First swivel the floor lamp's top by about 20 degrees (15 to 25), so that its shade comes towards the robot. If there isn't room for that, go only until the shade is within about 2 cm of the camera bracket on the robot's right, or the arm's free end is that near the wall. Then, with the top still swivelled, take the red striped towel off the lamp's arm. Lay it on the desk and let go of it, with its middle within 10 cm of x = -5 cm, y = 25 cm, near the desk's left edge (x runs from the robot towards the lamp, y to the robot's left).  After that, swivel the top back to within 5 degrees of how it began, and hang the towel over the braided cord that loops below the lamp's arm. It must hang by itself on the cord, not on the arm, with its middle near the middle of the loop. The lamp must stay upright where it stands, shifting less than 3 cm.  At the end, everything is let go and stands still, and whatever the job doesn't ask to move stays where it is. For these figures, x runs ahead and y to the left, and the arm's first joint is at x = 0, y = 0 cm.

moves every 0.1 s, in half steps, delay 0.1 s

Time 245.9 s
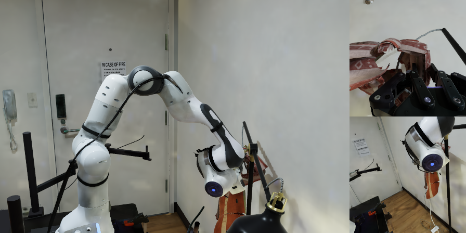C515 R577644609547498588517402488031e471550557

R483516493
R488510495
R491508497
R496506499
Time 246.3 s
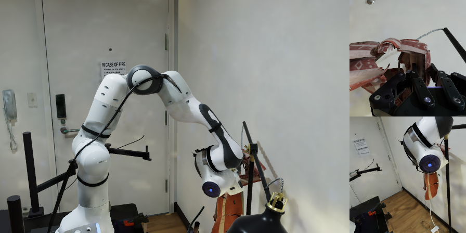C515 R575645608548499588519402489031e471549557

R496506501
R498506501
R499504502
R499504502
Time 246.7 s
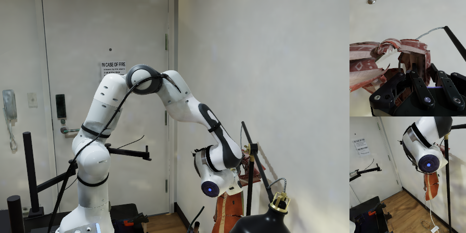C515 R575645608548500588519402489031e470549557

R499504502
R500504500
hold
hold
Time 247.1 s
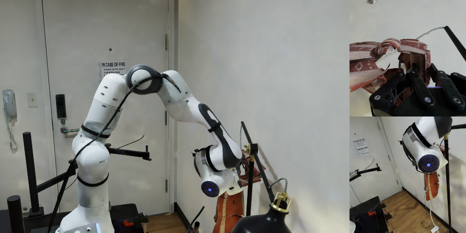C515 R575645608548500588519402490031e470549557

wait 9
R504506501509500501490
R506510500518500503490
R507514502526502504490
R511518503533502507490
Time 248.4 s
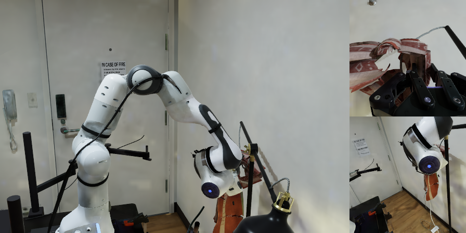C515 R574646608547499588519402488031e471550557

R514518506538504507490
R517518507538502509490
R511512509531498507490
R505508511523494508490
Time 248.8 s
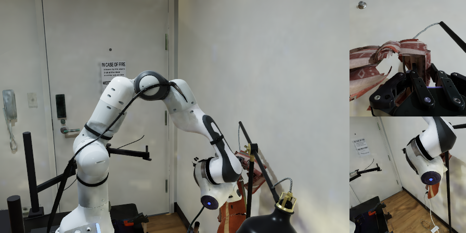C515 R574649607548487587520405475031e477555557

R498504515517490507490
R493502517512486507490
R487502519510484505490
R482502516508482506490
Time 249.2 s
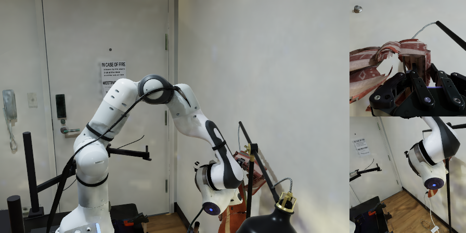C515 R574649606546483587522407471031e480558557

R481502514507482504490
R479500515507480504490
R479502513507480504490
R479502513506480506490
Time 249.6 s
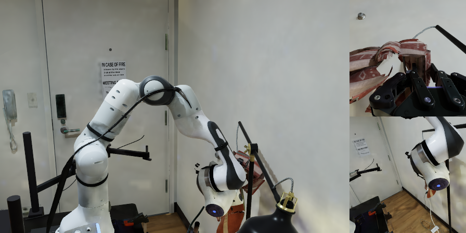C515 R572649606540483590524407472031e482559556

R478502511506480506490
R478500511506480506490
R483500513506482505490
R488500514506486505490
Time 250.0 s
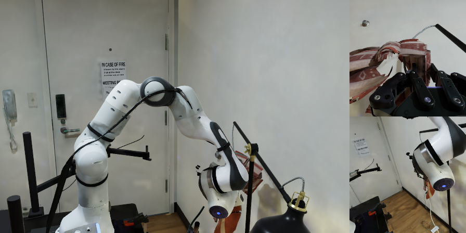C515 R570649605534483593526407473031e483560555

R492500515506490505490
R492500515507492504490
R492500515507492504490
R492500515506494505490
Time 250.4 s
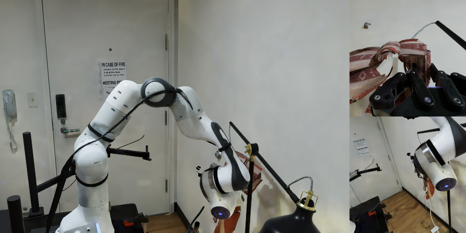C515 R570650605532483593526407474031e483560555

R492500515506494505490
R492498515506494505490
R492498515506494505490
R492498515506494505490
R492498515506494505490
R492498515506494505490
R492498515506494505490
R494498514506494505490
R493496512506494505490
R493494512506494505514
R495492510506494505512
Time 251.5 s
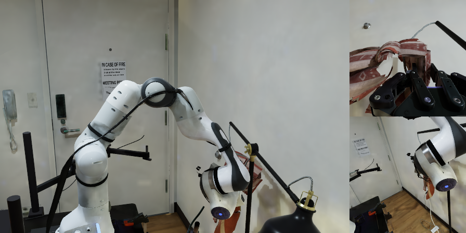C515 R570650605532483593526407474031e483560555

R494490506506494505527
R494488502506494505520
R494482487507496504511
R494476475507496502500
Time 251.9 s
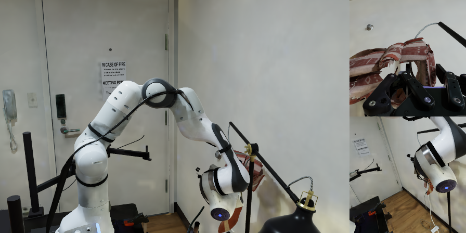C515 R568652605531484594528407475056e484561555

R493472464509498501500
R489470457511498501500
R485466457513498500500
R478464456513498500500
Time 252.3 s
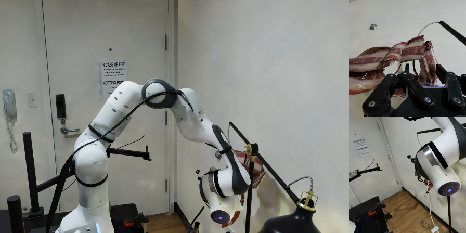C515 R567654601530487594529407477057e484561553

R466454452515498500500
R456448444514500498500
R441438438513500496500
R431430433513502496500
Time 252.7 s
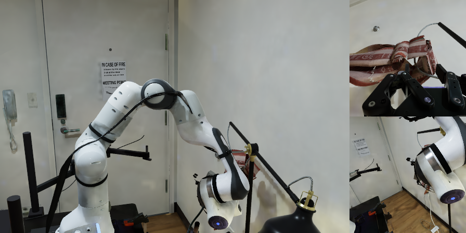C515 R563656593529487595531408478057e485561551

R446428452513502494500
R445422456513502494500
R447422464513502494500
R448424466515502493500
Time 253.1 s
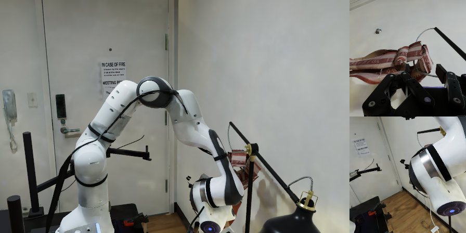C515 R555655584529488595532408478057e483559547

R461428476515502493500
R466430479514502492500
R471432482512502492500
R471432482512502492500
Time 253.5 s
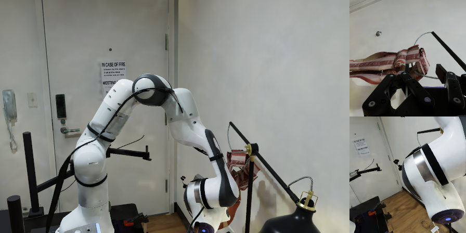C515 R550653580529487595532408477057e481557544

R474432483513502494500
R476434484513502494500
R479434486512502492500
R479436487512502492500
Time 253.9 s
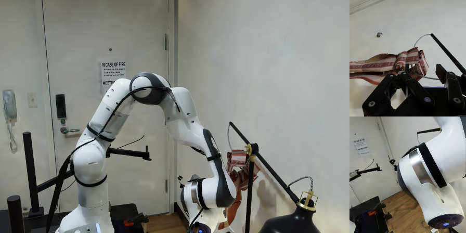C515 R547652578529487595533408478057e480555543

R479436487512502492500
R483436491515504493500
R488436493515504493500
R491438499514502492500
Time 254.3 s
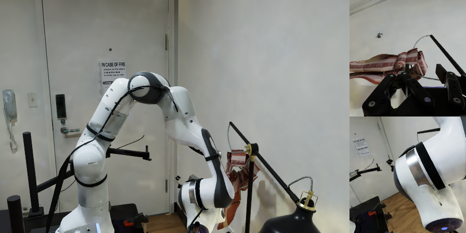C515 R545651576529487595533408478057e479554542

R494440500512502492500
R496440499512502492500
R496440499512502492500
R498448499511502495500
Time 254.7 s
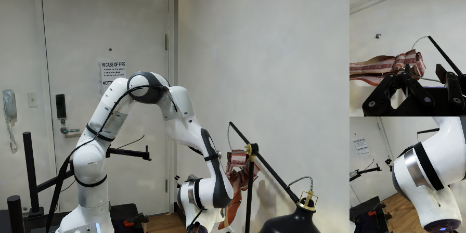C515 R544649576529485595531408476057e478554542

R498464499507502496500
R499482498
R500496500
R501504502
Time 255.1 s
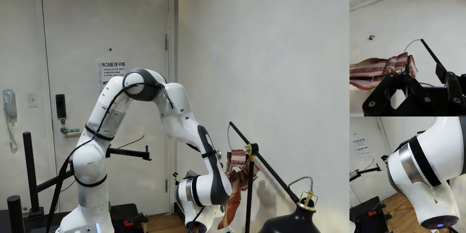C515 R544643575529481594528408472057e476551541

R502506501
R502506501
R504506501
R504506501
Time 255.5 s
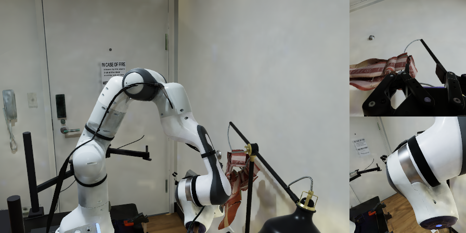C515 R543643575530481594528408472057e475551541

R504506501
R504506501
R504506501
R504506501
R504504501
R504502501
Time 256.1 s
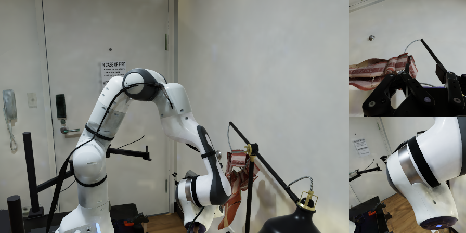C515 R543643575530481594529408472057e476551541

R506500500
R506500500
R504500499
hold
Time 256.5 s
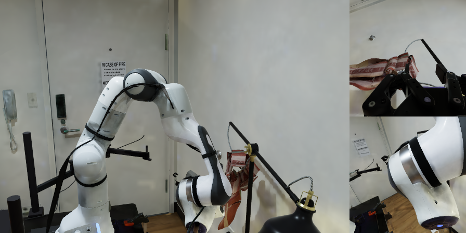C515 R544644576529481594529408472057e476552541

hold
hold
hold
hold
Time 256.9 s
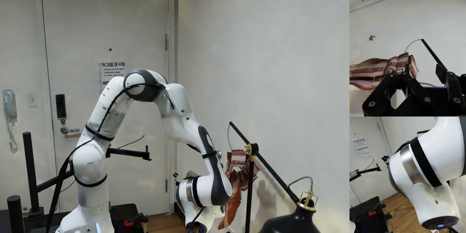C515 R544644576529481594529408472057e476552541

hold
hold
hold
hold
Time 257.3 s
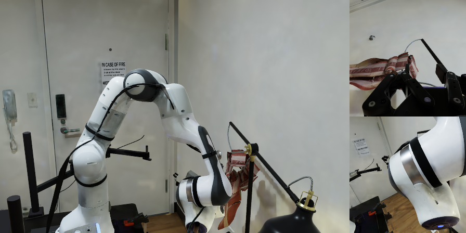C515 R544644575529481594529408472057e476552541

hold
hold
hold
hold
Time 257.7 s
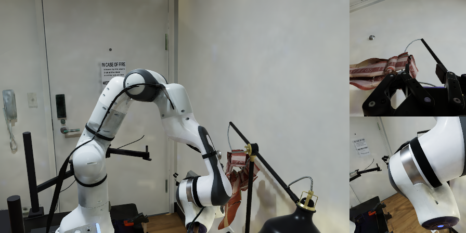C515 R544644575529481594529408472057e476552541

done
